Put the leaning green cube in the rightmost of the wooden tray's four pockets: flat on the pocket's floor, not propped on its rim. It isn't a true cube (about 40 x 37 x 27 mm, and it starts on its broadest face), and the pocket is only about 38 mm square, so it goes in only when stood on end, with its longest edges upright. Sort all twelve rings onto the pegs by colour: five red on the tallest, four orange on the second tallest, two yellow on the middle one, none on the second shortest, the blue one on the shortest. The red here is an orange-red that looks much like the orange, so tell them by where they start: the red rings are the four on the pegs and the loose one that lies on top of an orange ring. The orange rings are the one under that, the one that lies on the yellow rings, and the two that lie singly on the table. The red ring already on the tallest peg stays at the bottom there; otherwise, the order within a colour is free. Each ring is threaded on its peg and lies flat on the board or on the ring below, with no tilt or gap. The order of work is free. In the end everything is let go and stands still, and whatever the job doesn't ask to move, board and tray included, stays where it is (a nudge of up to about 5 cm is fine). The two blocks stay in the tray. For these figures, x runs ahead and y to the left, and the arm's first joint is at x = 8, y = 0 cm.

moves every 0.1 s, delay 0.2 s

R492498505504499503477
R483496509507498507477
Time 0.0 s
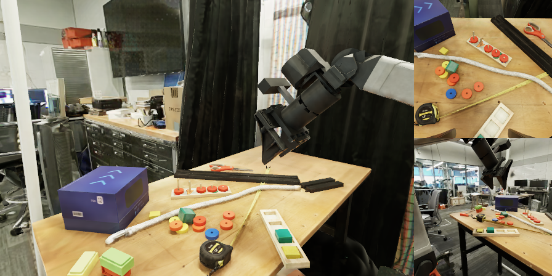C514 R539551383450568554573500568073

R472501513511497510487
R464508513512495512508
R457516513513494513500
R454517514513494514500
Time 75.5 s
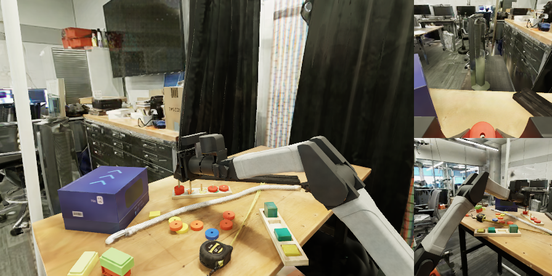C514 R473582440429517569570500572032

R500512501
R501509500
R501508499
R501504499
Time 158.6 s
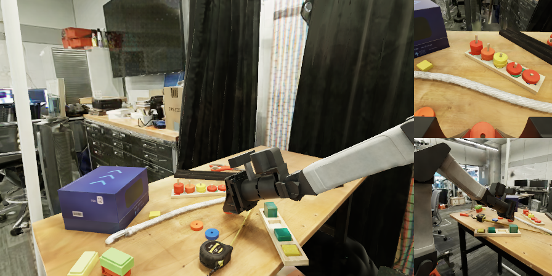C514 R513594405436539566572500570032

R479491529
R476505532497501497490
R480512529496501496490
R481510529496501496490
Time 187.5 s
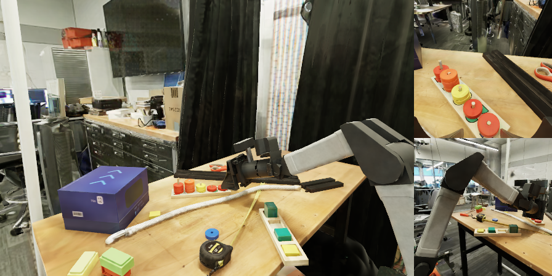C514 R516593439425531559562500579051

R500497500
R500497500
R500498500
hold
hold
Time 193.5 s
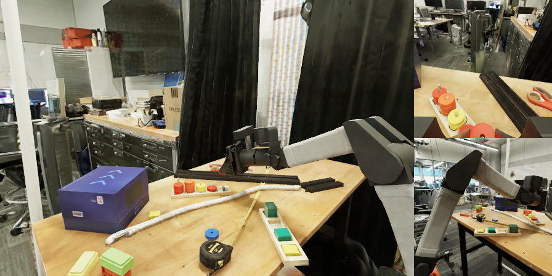C514 R513580444424520561562495579032

R500503501
R500503501
R500502501
R494502499
R489502496499501500490
R479501492499503501490
R469500489499504501490
R460500487499505501490
R458500487499506502490
R464497493500507502490
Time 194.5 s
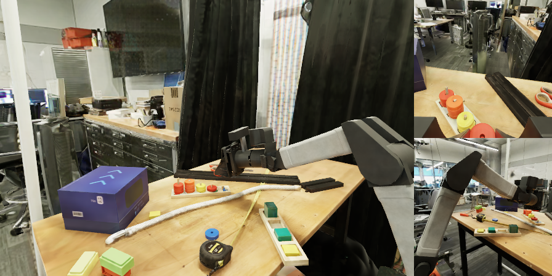C514 R507581440423520561561496579032

R467493496500509503490
R470489499501509503490
R473488499501509504490
R479491500501508503490
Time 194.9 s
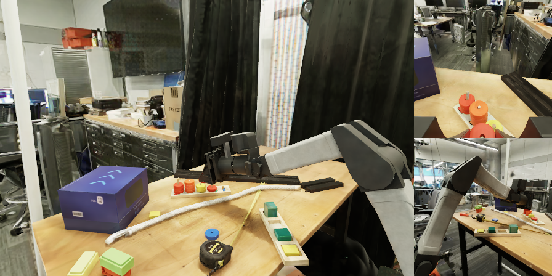C514 R494583434424522561563498578032

R482494501501507502490
R485494504501507502490
R486493505501506502490
R487493503501505502490
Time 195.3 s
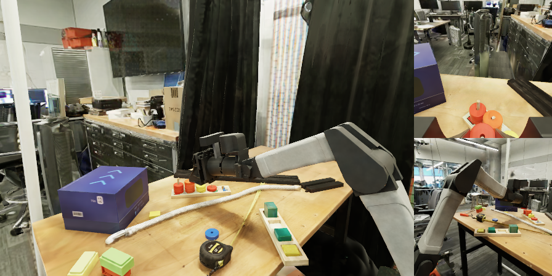C514 R487582432426520564566499575032

R488493503501504502490
R491494503501504501490
R491495504501504501490
R490496506501503501490
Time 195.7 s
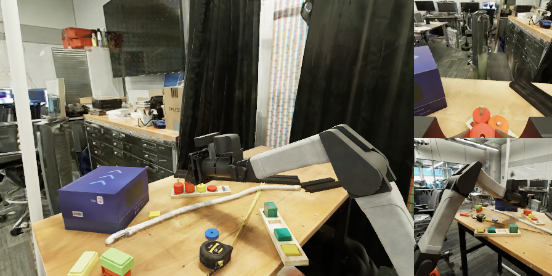C514 R483582432428519566568500574032

R489497506501503501490
R492497505
R495497504
R496495503
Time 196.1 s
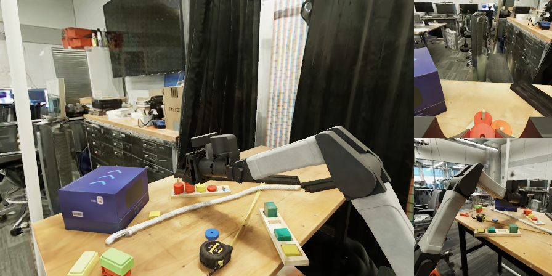C514 R481582433428518567568500573032

R496494503
R496495503
R497496503
R497498501
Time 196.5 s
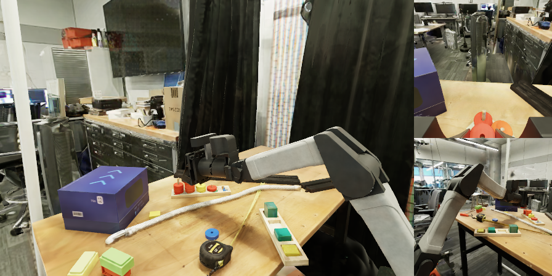C514 R481582433429518568569500573032

hold
hold
R501503500
R501503500
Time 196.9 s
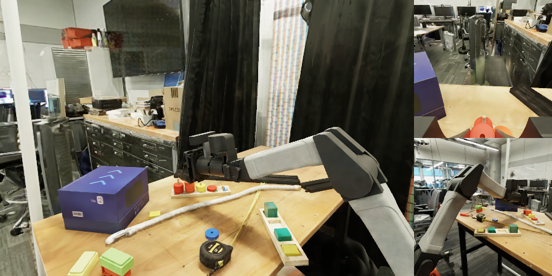C514 R480581434429517569570500572032

hold
hold
hold
hold
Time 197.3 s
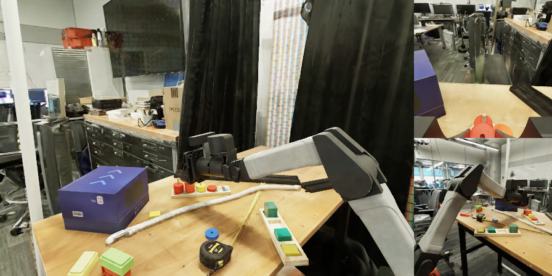C514 R480581433430518569570499571032

R500495501502500500490
R500491502503500500490
R497490505504500500490
R494491507504500500490
R492495509504500500490
R492500509
R491504509502499499490
R491505509
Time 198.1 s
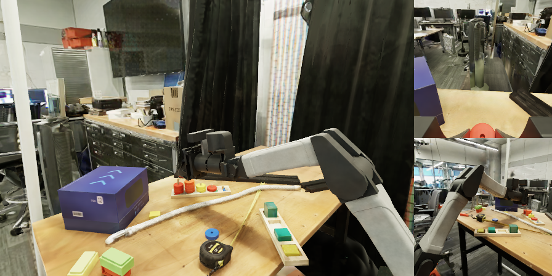C514 R478578436430514570570499571032

R493508508
R494512506
R496512505
R496511504501499498490
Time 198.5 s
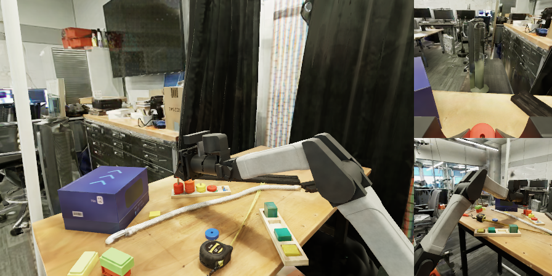C514 R475581439430514570570499571032

R495505503499500502490
R494500502496500505490
R497502504502499499490
R500504506509498492490
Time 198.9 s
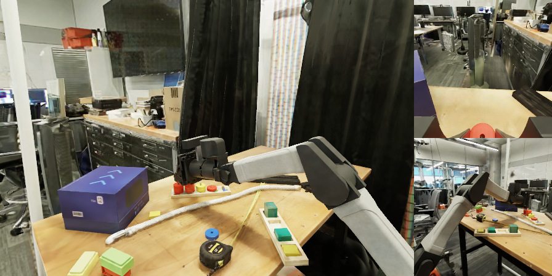C514 R474585440430516569570500571032

R499505503503499497490
R497505499495500504490
R499504501500500500490
R501504504507499493490
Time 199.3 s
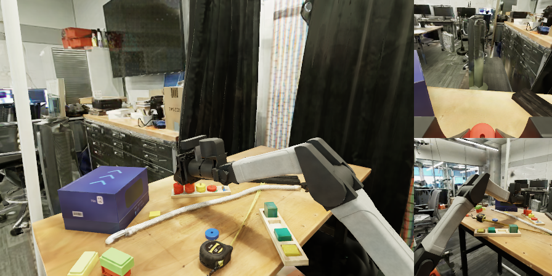C514 R473584440430515569570497571032

R499504502502499498490
R497504499495500505490
R499504500499500501490
R501504503506499494490
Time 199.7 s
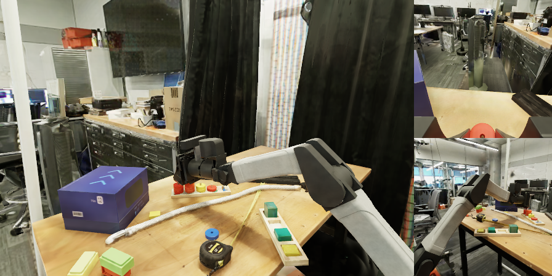C514 R473584441430514570570497571032

R499504502502499498490
R497504499495500505490
R496505499493501506490
R499505501500499499490
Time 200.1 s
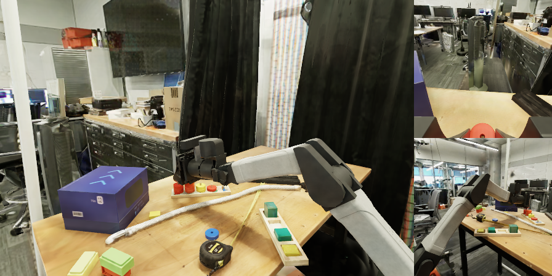C514 R473584441430514570570497571032

R502506504508498491490
R503506504509498490490
R501507502504499495490
R499509500498500500490
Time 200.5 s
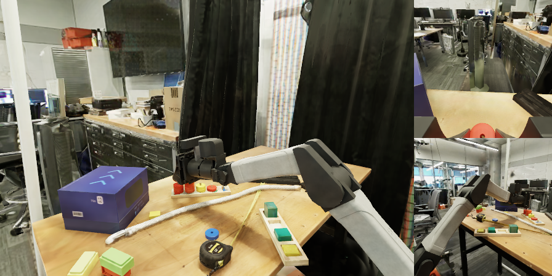C514 R472584441430514570570498571032

R498509500497500501490
R499509500497500501490
R499509500
R500508500
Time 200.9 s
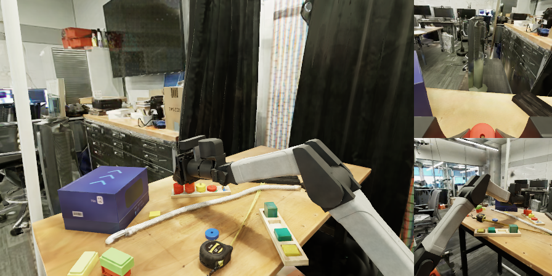C514 R472584441430514570570496571032

R500508500
R500509500
R500508500
R500508500
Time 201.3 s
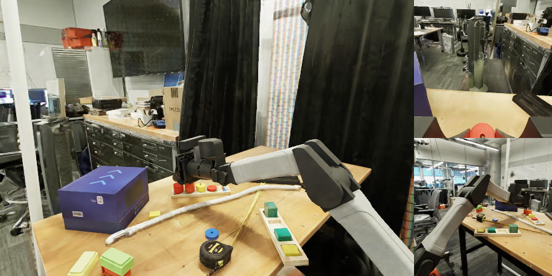C514 R472585441430514570570497571032

R500505499
hold
hold
R501500499500500500514
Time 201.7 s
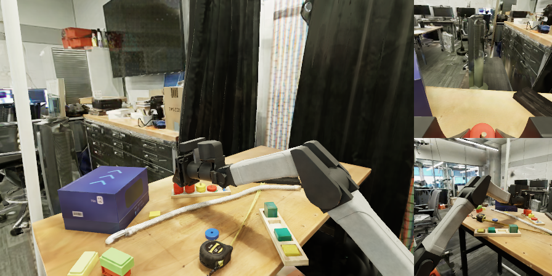C514 R472587442430515570570497571032

R501500499500500500512
R501494499501500500510
R501489499501500501500
R501476499503500503500
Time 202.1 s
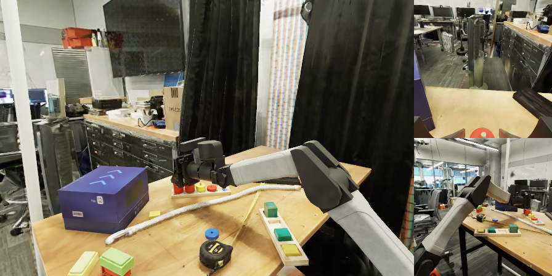C514 R472587442430515570570497571045

R502461499505500505500
R503451499507500506500
R505442499508499507500
R512444498507498505508
R519446496506496503508
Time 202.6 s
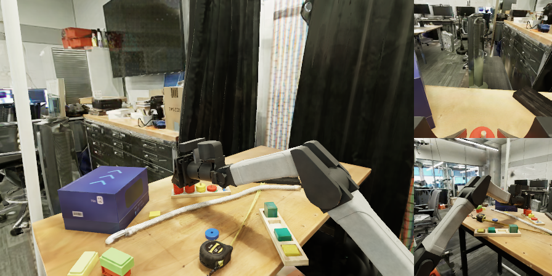C514 R472587442430515570570497571043

R531459494504494500500
R540477493501493496500
R534488494500493494500
R533497493499492493500
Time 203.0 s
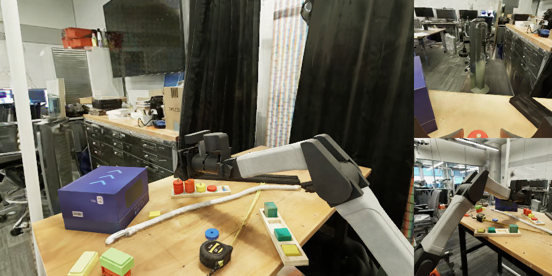C514 R477580441428514568568498573051

R532500489498490493500
R538501486497489493500
R527490488500491496500
R528486491501491497500
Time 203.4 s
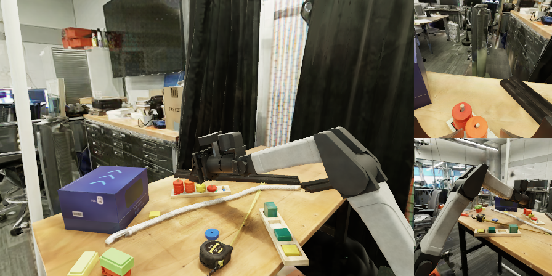C514 R489586440426525563564497577051

R525485491502491498500
R526489490501491498500
R521488491501492498500
R517489494501493499500
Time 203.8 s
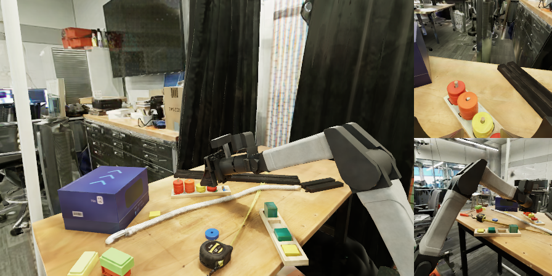C514 R499589438424532557559499580051

R512489495502494500500
R509489495503494500500
R508488496503495501500
R506485498504496501500
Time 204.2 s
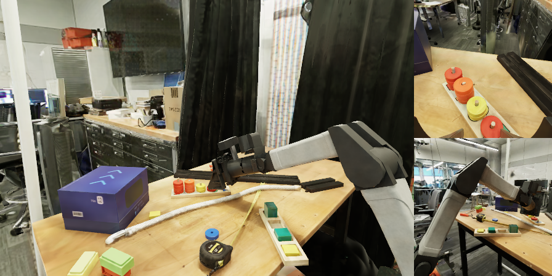C514 R504593438423536552556501583051

R504485499504497501500
R501487501504497501500
R499489501504498501500
R499490502504498501500
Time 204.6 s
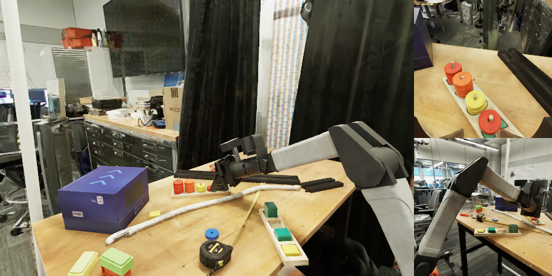C514 R506594438422537550554501584051

R499490503504498501500
R499489503504498501500
R499489502504498501500
R499490503504498501500
R500490503504499501500
R500490503504499501500
R500490503504499501500
R499490503503499501500
R499490502503499501500
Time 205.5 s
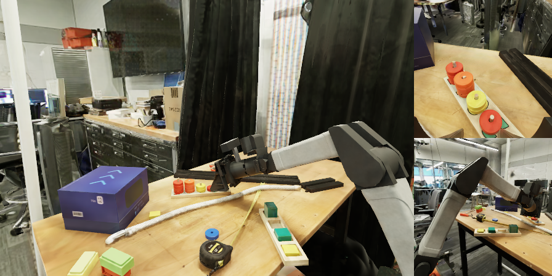C514 R506594438421537549553501585051

R499490502
R498491502
R499492501
R499493501
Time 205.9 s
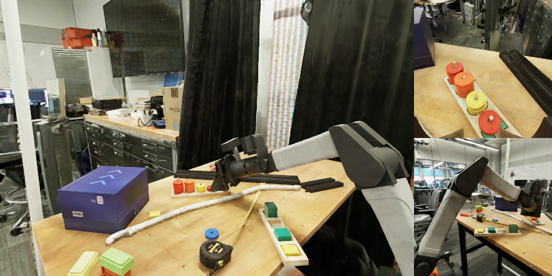C514 R506594438421536549552500585051

R500496500
R500497500
R500497500
R500497500
R500497500
R500497500
R500497500
R500498500
R500498500
R500498500
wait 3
R498499503
R496500507
R493503511501500501500
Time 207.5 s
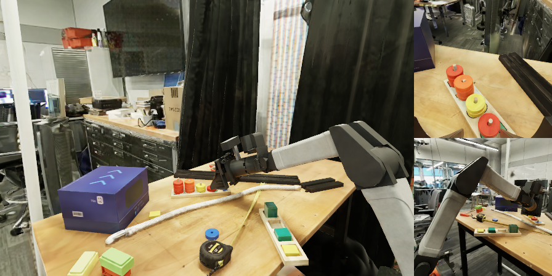C514 R506592438420535549552499585051

R492512513
R493524512497501499500
R495533508495500497500
R497538505493500496500
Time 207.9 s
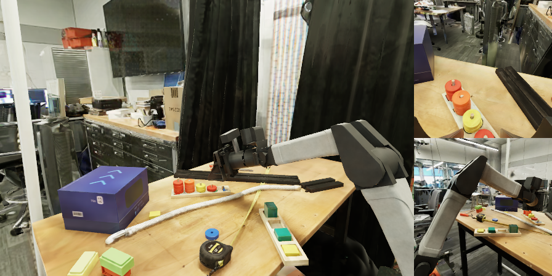C514 R504585442419529551552496585051

R497537504493500496500
R497535504494500497500
R498537502493500496500
R499539501493500496500
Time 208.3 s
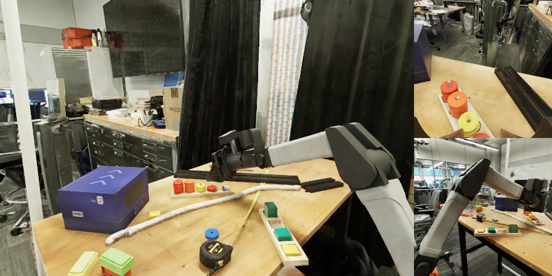C514 R502587444419529551552496585051

R499537501493500496500
R499534500493500496500
R500532500494500497500
R500530500494500497500
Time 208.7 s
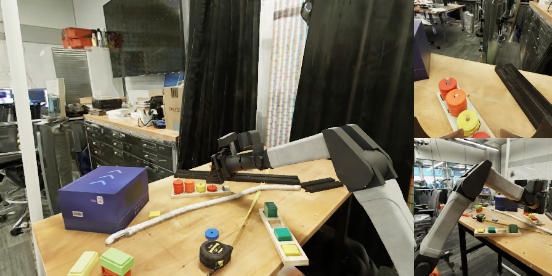C514 R502589444419530551552496585051

R500530500494500497500
R500530500494500497500
R500528500494500497500
R501519499496501498500
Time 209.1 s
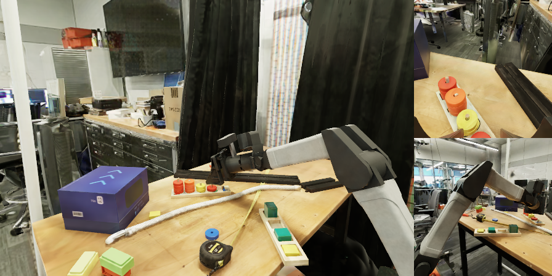C514 R502591444420531551552497585051

R501508499
hold
hold
hold
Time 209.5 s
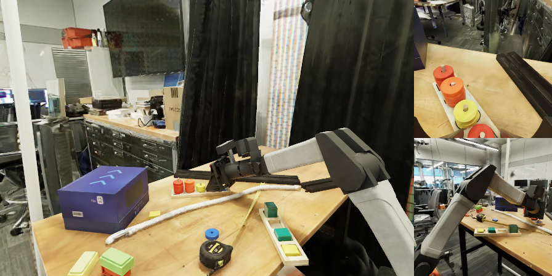C514 R502597444420535549552499585051

hold
hold
hold
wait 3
R500498499
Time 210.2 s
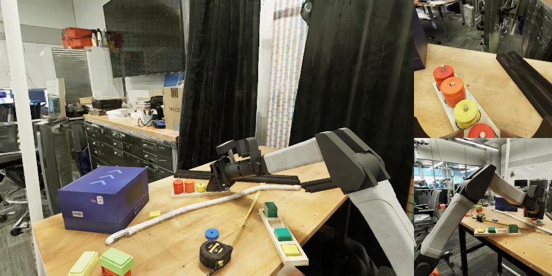C514 R502598444420535549552500585051

R500497499
R500497499
R500497499500500500469
R500497499500500500469
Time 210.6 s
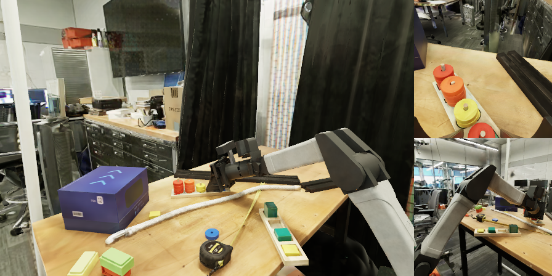C514 R502598444420535549552500585051

R501493498501499500482
R501488498502499501488
R502477497503499502488
R501467496505499503488
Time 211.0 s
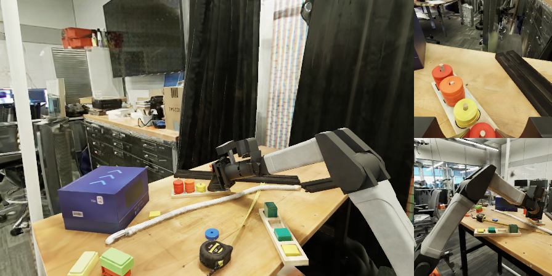C514 R502598444421535550553499585032

R501458496507499504490
R501455496507499504490
R501464497506499503490
R500473497504499502490
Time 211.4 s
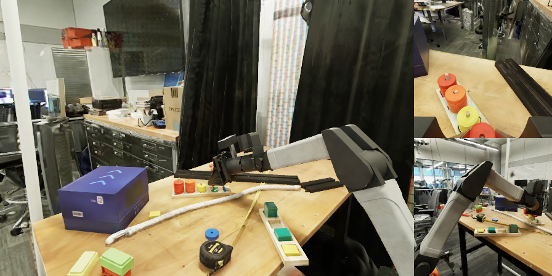C514 R503590443420531551553497585032

R500485499
R499492499
R499493500
R499492500
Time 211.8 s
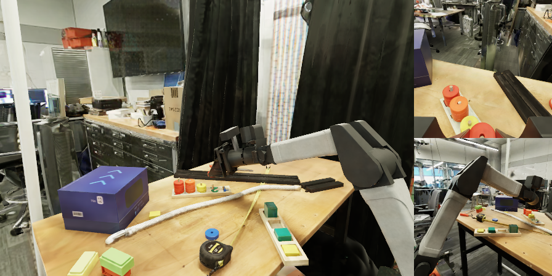C514 R503583443419528552553496584032

R499492501
R499492500
R498491501
R498491501
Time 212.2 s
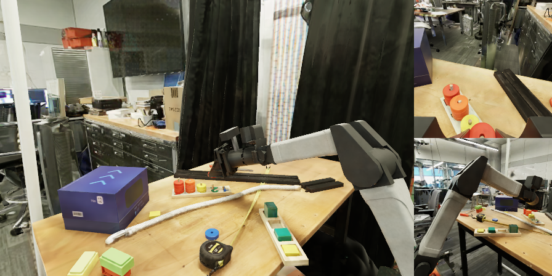C514 R503584443420528552553496585032

R498491501
R499493501
R499496500
R499497500
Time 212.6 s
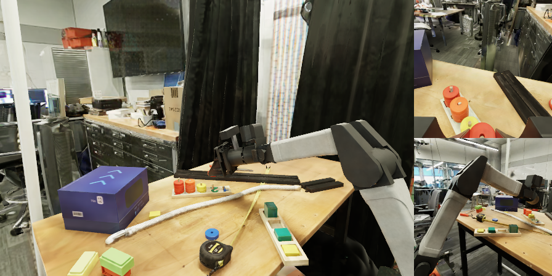C514 R503582443419528552553496584032

R499498500
hold
hold
hold
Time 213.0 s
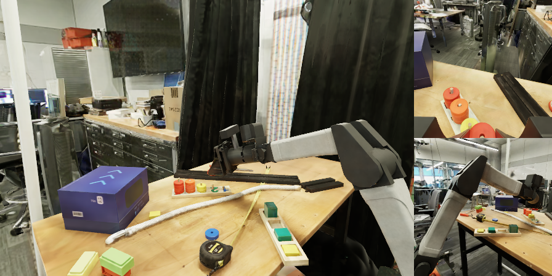C514 R503581443419527552553495585032

R495499497501501501490
R489498495501503501490
R480497491501507502490
R470497486500510503490
R464498483499512505490
R468501486498514505490
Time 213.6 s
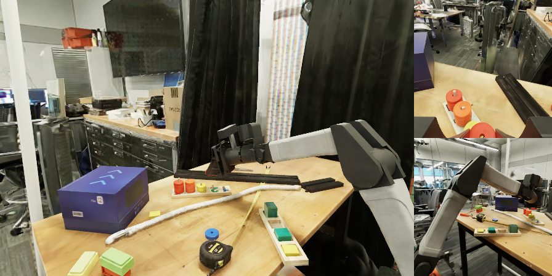C514 R499581441420526553554494584032

R476503492498515505490
R487505500498514504490
R491507503498513503490
R492510505498511503490
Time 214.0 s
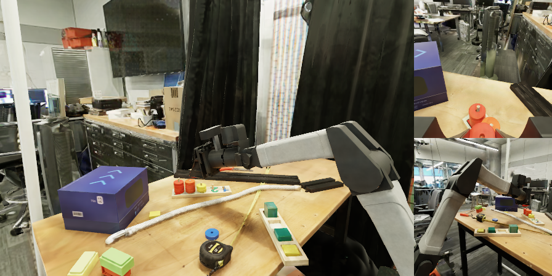C514 R487578433422524558559496581032

R491511505498510503490
R489512503498509502490
R487513502497507502490
R489517503497506501490
